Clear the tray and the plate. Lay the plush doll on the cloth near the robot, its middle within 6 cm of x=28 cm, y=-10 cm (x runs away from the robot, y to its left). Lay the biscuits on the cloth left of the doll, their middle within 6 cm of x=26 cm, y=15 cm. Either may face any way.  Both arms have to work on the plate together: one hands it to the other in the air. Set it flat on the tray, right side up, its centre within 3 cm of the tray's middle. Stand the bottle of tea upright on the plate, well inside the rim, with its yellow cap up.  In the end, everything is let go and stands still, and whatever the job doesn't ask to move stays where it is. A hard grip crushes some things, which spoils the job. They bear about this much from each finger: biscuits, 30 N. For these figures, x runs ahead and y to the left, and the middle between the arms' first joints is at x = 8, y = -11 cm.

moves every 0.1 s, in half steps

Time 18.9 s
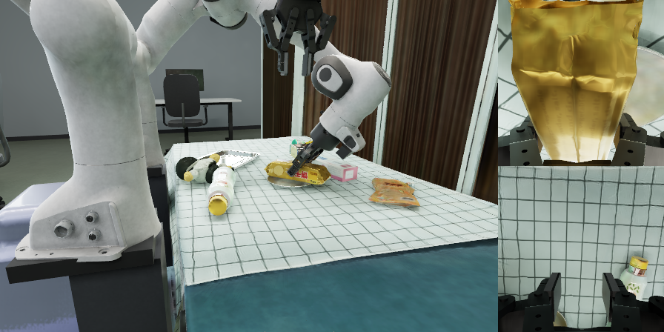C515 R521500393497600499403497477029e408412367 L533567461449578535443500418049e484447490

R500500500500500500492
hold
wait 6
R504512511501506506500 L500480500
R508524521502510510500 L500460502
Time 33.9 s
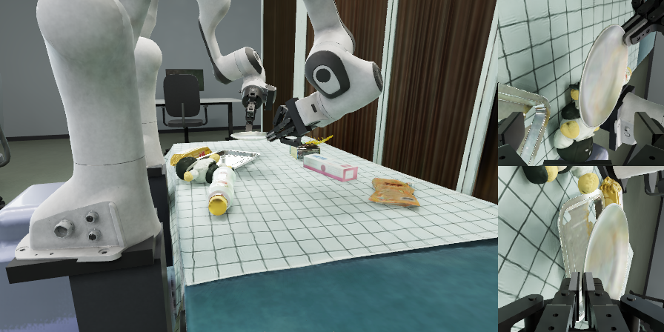C515 R516543474434549556462413532004e490423396 L502539510491553416507416446085e442414520

R495496505 L521504492494508491500
R497496505 L516502490494506493500
R499496504 L506504491494506493500
R497498505 L504506489496506493500
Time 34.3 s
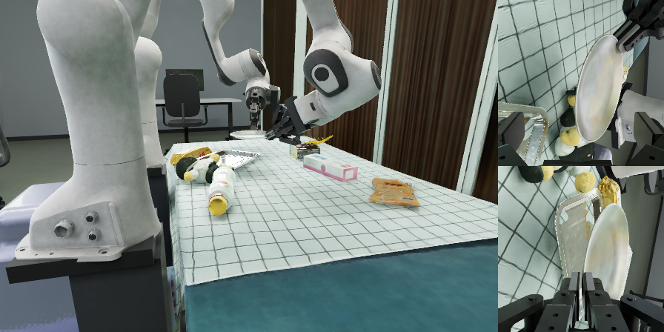C515 R515543475434549556462413532004e489423396 L505539508490551415500414448085e445415521

R497498505 L501508487494506493500
R497498505 L501510487494506493500
R499498504 L501508494497504495500
L504504499
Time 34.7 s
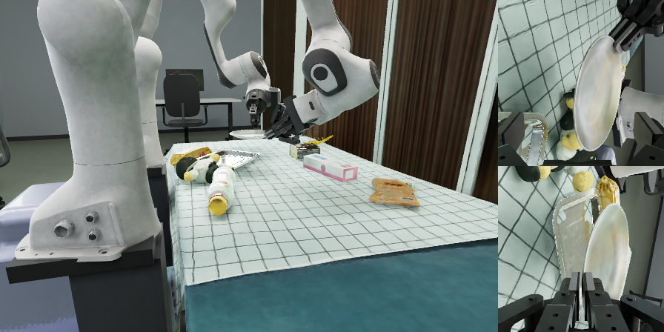C515 R515542476434549556462413532004e489423396 L505540506489549413494413451085e446416522

hold
hold
hold
hold
L499506496500500500460
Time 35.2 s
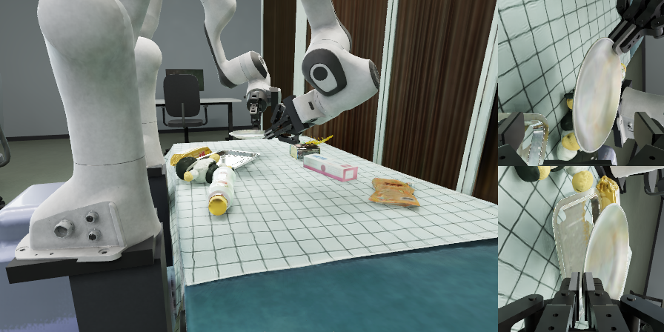C515 R515542476434549556462413532004e488423396 L505540506489549414494413451083e446416522

L498510492500500500460
L498512488500500500460
L498512488498500500460
L498510490498500500460
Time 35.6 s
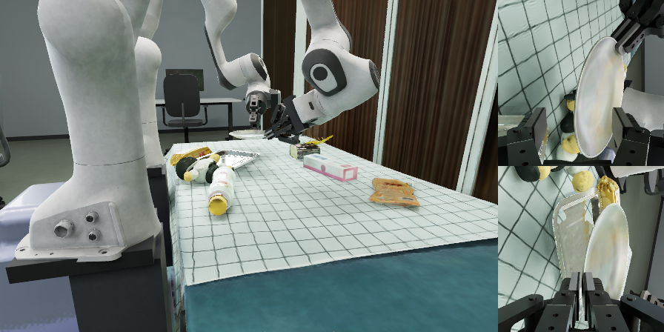C515 R515542476434549556462413532004e488423396 L504542503489549413494413452047e447416522

L499508494500500498460
L501506494500500498460
L500506490500500500467
L499506494500500500478
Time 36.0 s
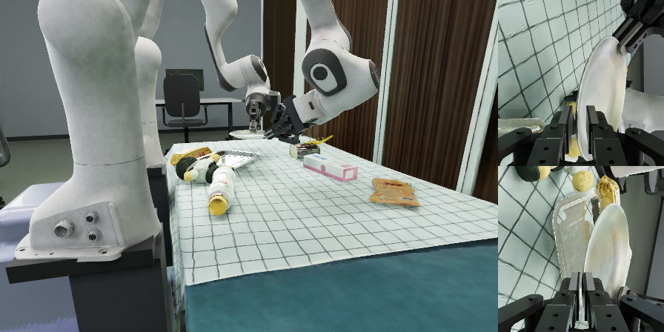C515 R515542476434549556462413532004e488423396 L504543502489549413494413452008e448417522

L500504498500500500487
hold
hold
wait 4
R500500500502500500540
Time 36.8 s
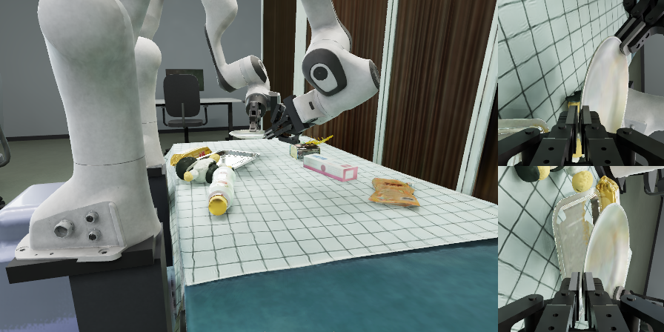C515 R515542476434549556462413532005e488423396 L504544502489548413494412452004e448417522

R500500500502500500540
R500500500500500500540
R501500496500500500540
R501498496500500500540 L487514525506506499496
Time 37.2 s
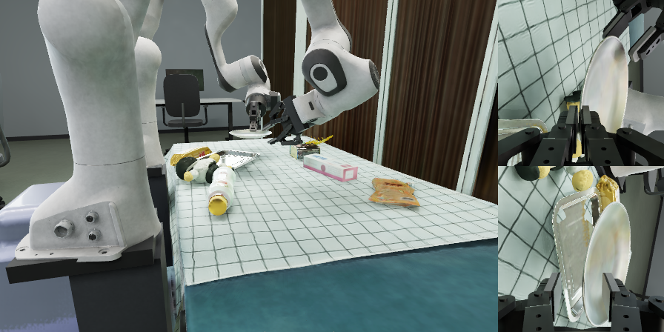C515 R515542476434549557462413532033e489423396 L504543502489548413494412452004e448417522

R501498496500500500540 L471524549510514498496
R503496495500498500540 L463528565509518496496
R507492492500498500533 L464524563509518496496
R511490492500500500524 L465524558510518498496
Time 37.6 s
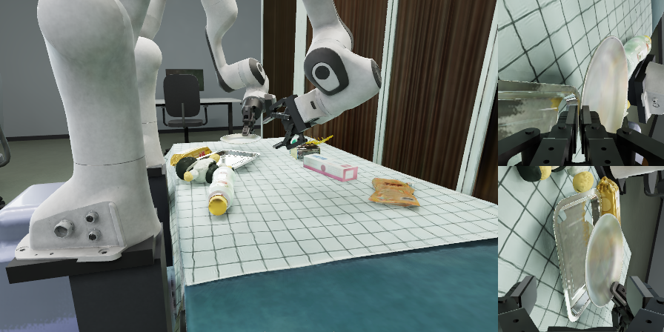C515 R515542475433549556462413531070e489423396 L498549513481554418486416447004e449419525

R509494492500500500515 L477516537508514498496
R508492490500500500506 L478520539506512499496
R514488487 L469526547508516498496
R519484484 L466530560510516498496
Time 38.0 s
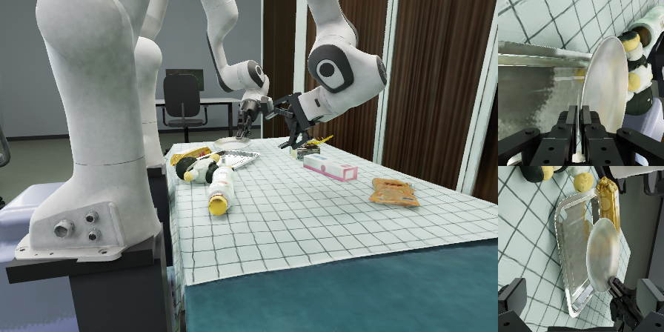C515 R518540473434549556462413531085e489422395 L491554524472560425479420444004e450420527

R512488489 L479518535506510499497
R509492492 L488522521504508497497
R511492492 L489528517504508497497
R514488489 L488534521504506499497
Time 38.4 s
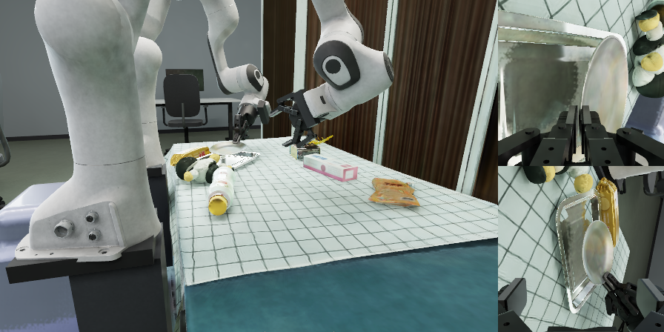C515 R521538471434549556462413531085e489422394 L488559529469562428475422443004e452422530

R512488489 L489526517
R507492492 L495516513504504499497
R505494495 L496514509
R507494492 L499514504
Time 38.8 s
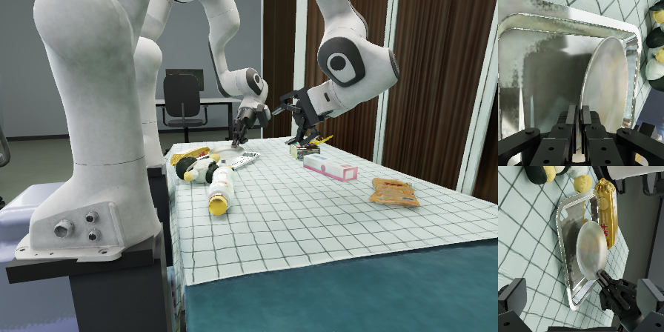C515 R522537470434549556462413531085e489422393 L487563531468564430474423442004e454424531

R507494492 L498516500
R507494492 L500518502
R507492494 L500516500
R505494495 L500510500
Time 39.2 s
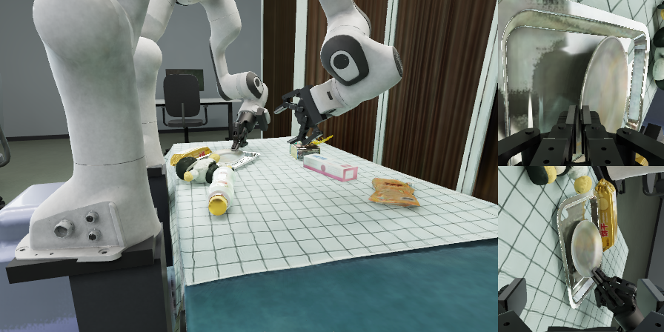C515 R524536468434549556462413531085e489422393 L487566531468564430474423442004e455426532

R504496497 L500504500
hold
hold
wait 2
L500500500500500500522
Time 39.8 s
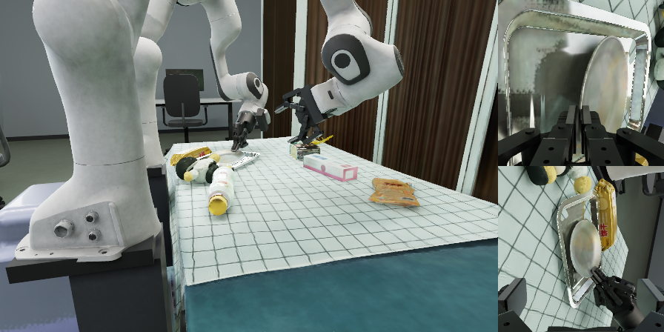C515 R524536468434549556462413531085e489422392 L487566531468564430474423442004e455426533

L500500502500500500522
L501502504500500500519
L503502504500500500510
L510494516
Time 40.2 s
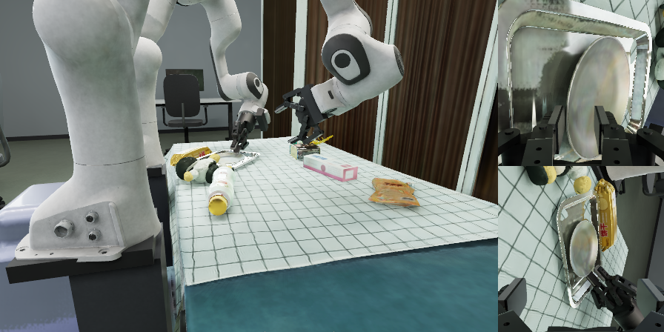C515 R524536468434549556462413531085e489422392 L488566532468564430474423442025e455426532

L514486530
L521444543500502500500
L521410543500504500500
L512420498507512496500
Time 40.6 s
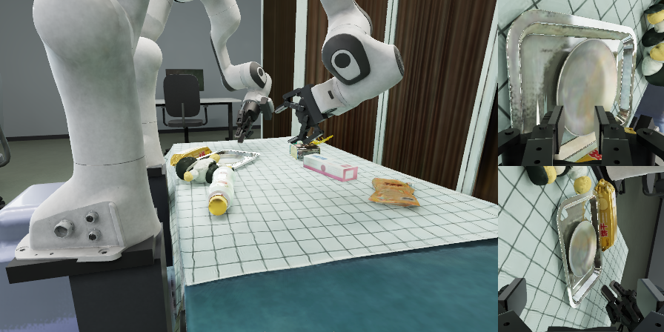C515 R524536468434549556462413531085e489422392 L492554539468565431471424442025e452423530

L498458451511518494500
L491492418515520493500
L496496454509510494500
L497488466509510494500
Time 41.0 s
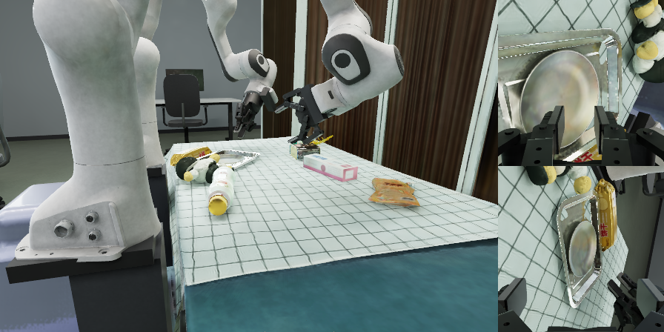C515 R524536468434549556462413531085e489422392 L492550527464572440461430440025e447416521

L493494455509514492500
L493496426514520491500
L494494444511512494500
L493494457509510494500
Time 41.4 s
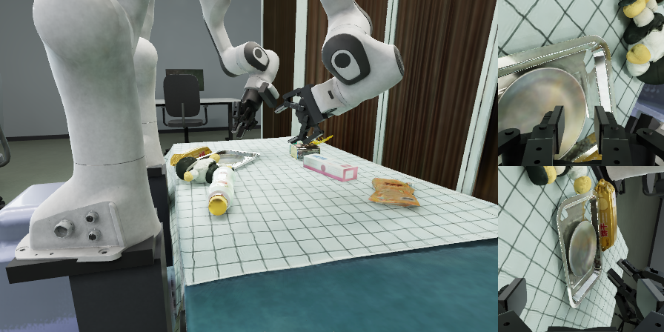C515 R524536468434549556462413531085e489422392 L491548515462578450450437441025e440411511

L494496452509514492500
L495494427514520491500
L496492444511512494500
L494496454509510494500
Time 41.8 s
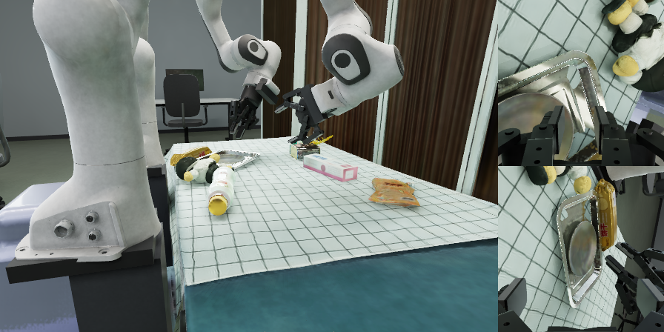C515 R524536468434549556462413531085e489422392 L490546503462583460440445442025e433408503

L494496452509514492500
L495494427514520491500
L497492446511512494500
L497496456509510494500
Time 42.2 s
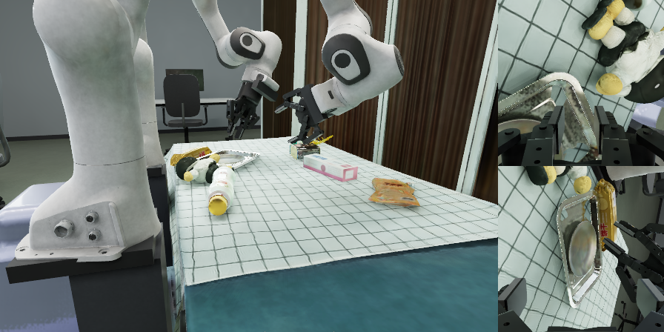C515 R524536468434549556462413531085e489422392 L489545492462588470431452446025e427406497

L496496452509514492500
L495492427512520489500
L495492446511512492500
L497494458509510494500
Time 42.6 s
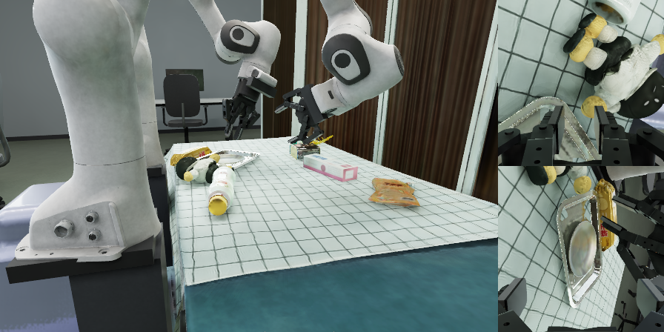C515 R524536468434549556462413531085e489422392 L488544480465592481422460451025e421405492

L498496449511514494500
L497492425514518491500
L495492448511512492500
L496496460509512492500
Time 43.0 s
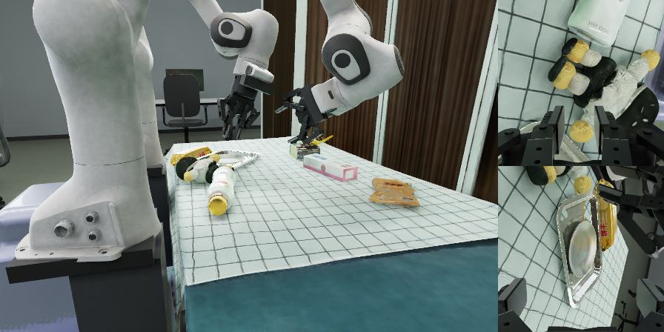C515 R524536468434549556462413531085e489422392 L487542468469594490416468457025e417405489

L498496453511514492500
L497492425514518491500
L497492447509512494500
L502494459509510494500
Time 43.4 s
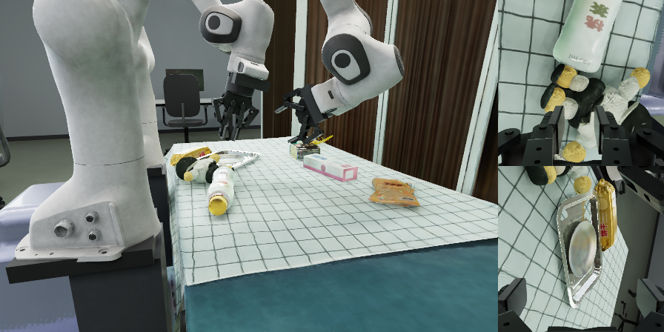C515 R524536468434549556462413531085e489422392 L486541456473596500410475465025e415405486

L500494451511514492500
L496490423514518489500
L497494446509512494500
L502498459509512494500
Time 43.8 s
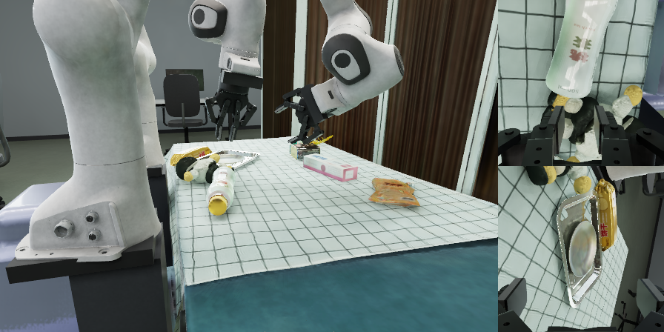C515 R524536468434549556462413531085e489422392 L485539445480598510405484474025e414406484

L504496450511516494500
L498490423514518489500
L497492446509510494500
L501496457509510496500
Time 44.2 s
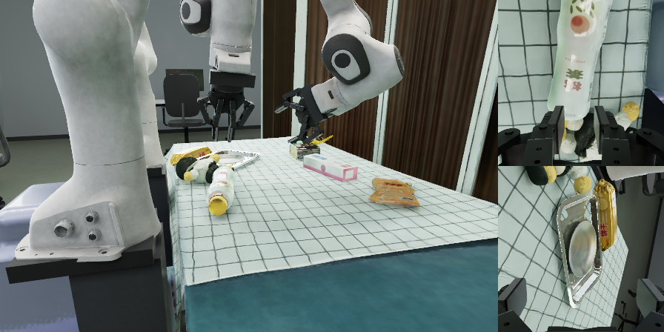C515 R524536468434549556462413531085e489422392 L485537433487597519402490484025e418406483

L503496454511514494500
L499492437511514492500
L498492451509510494500
L503498477505506497500
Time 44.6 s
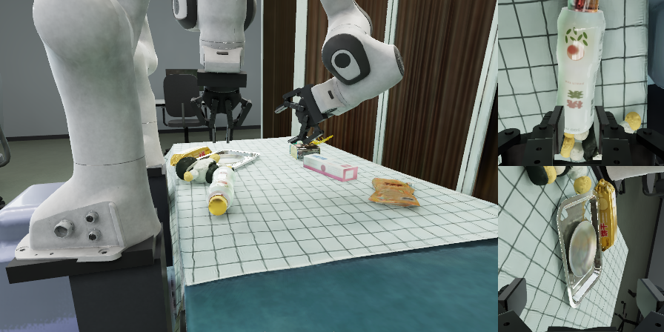C515 R524536468434549556462413531085e489422392 L484536423494597525400496492025e424407482

L504498479505506497500
L499496478505506497500
L499496476505504497500
L500498482504504497500
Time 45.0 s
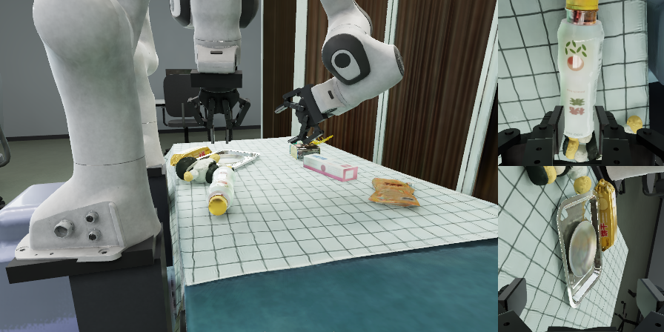C515 R524536468434549556462413531085e489422392 L484536418497596529400498496025e428408481

L503500487
L501498485504504497500
L501498484
L501498484504502497500
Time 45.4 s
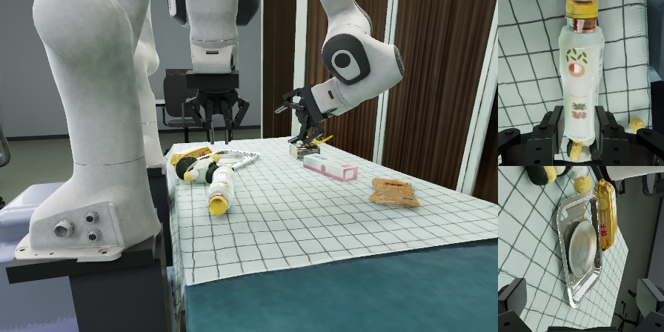C515 R524536468434549556462413531085e489422392 L484535416499595530400499499025e430408480

L502498491
L501500496
hold
hold
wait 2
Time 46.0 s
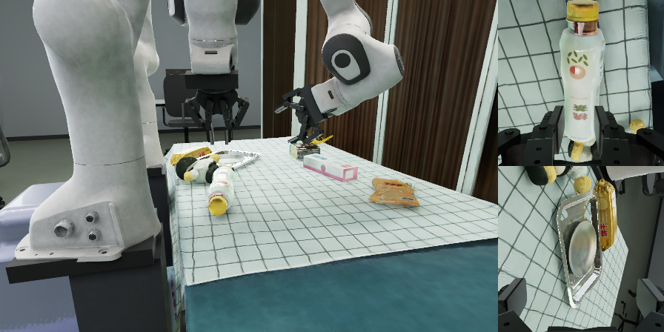C515 R524536468434549556462413531085e489422392 L484535415500595531400500499025e431409480

hold
hold
hold
hold
L499514504500502500540
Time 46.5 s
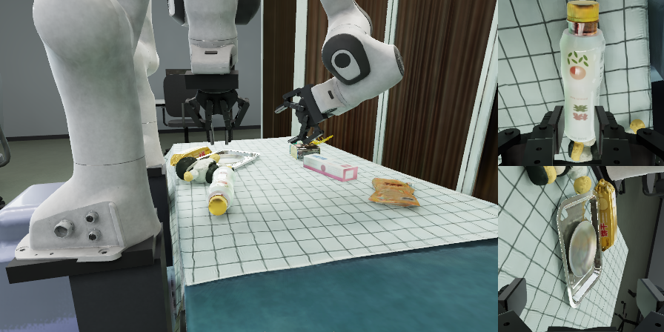C515 R524536468434549556462413531085e489422392 L484536415500595531400500499026e432409480

L500530510500502500540
L499552515498500500540
L499562516498500500540
L497566517500502500538
